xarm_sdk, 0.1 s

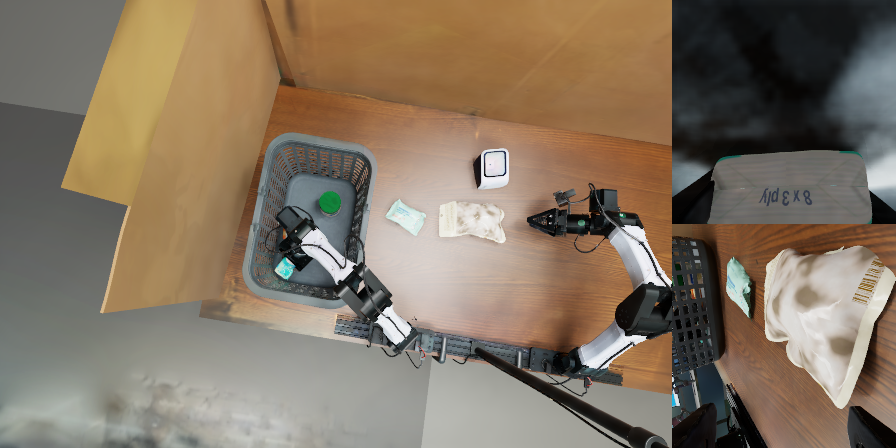R 404 -80 119, -2 86 -50, 0 -50 -86, 60. L 170 627 44, -43 33 -84, -54 -84 -5, 47. Camera 129 475 1315, 14 2 -99, 16 -99 0
right.set_servo_cartesian([404.4, -80.4, 118.5, -120.3, 0.5, 0.8])
right.set_gripper_position(511)
left.set_servo_cartesian([169.8, 626.7, 44.1, -176.5, 32.4, -30.7])
left.set_gripper_position(401)

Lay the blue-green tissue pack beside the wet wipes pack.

right.set_servo_cartesian([403.8, -80.6, 118.0, -120.1, 0.8, 0.8])
right.set_gripper_position(518)
left.set_servo_cartesian([173.7, 628.8, 56.9, -175.0, 32.0, -29.9])
left.set_gripper_position(360)
